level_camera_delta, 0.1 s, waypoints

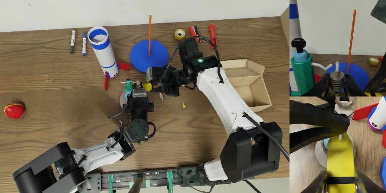R 29 650 276, -72 70 2, -6 -9 99, 29. L -26 618 265, -3 0 100, 100 -3 3, 14. Camera 835, 0 94 34, 100 0 0

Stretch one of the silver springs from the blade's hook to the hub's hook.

R501500503500501499490 L497500500500498498486
